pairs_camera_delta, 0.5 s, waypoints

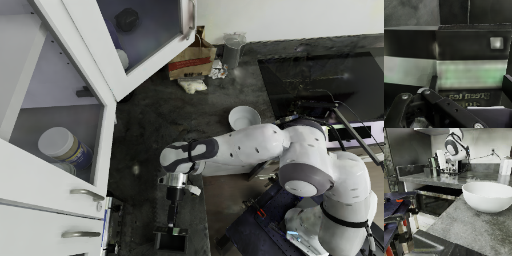R -80 401 809, -8 97 -23, -1 -23 -97, 85. Camera 1031, 0 -46 -89

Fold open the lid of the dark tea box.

position x=-9 y=-3 z=+1 rotation rx=-6.9 ry=-0.8 rz=-0.9 grip=-10
